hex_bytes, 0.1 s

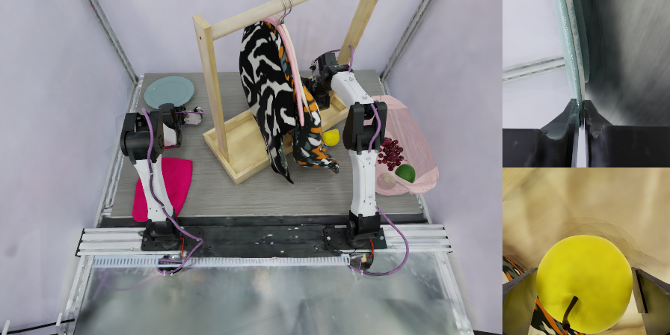R 214 856 728, -31 88 37, 95 32 3, 86. L -364 867 737, -14 35 93, 5 94 -34, 3. Camera 902, -1 89 46, 100 1 0

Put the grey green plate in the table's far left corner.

80080080080080080000C8007FA7FF800800800FFF
